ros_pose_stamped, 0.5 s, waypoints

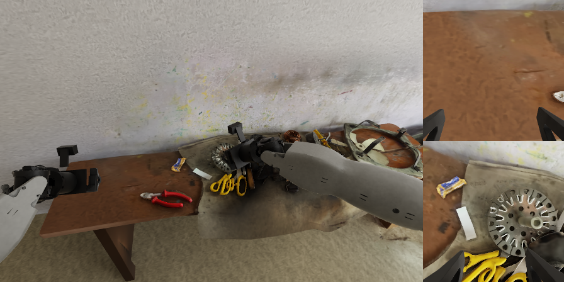R 674 -9 151, 59 46 -67, 59 -81 -4, 59. L 556 463 154, 62 5 -78, 10 -100 1, 89. Base. Camera 154 61 693, 74 0 -67, 0 -100 0
right_pose: {position: {x: 0.6742, y: -0.0093, z: 0.1507}, orientation: {x: -0.870, y: -0.275, z: -0.383, w: 0.141}}
right_gripper: {position: 0.0585}
left_pose: {position: {x: 0.5560, y: 0.4627, z: 0.1544}, orientation: {x: -0.943, y: -0.048, z: -0.329, w: 0.012}}
left_gripper: {position: 0.0893}
base: {forward: 0.0000, left: 0.0000, turn_left: 0.000}

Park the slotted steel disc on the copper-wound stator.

right_pose: {position: {x: 0.6862, y: -0.0284, z: 0.1477}, orientation: {x: -0.875, y: -0.241, z: -0.398, w: 0.133}}
right_gripper: {position: 0.0596}
left_pose: {position: {x: 0.5559, y: 0.4626, z: 0.1542}, orientation: {x: -0.943, y: -0.048, z: -0.328, w: 0.011}}
left_gripper: {position: 0.0892}
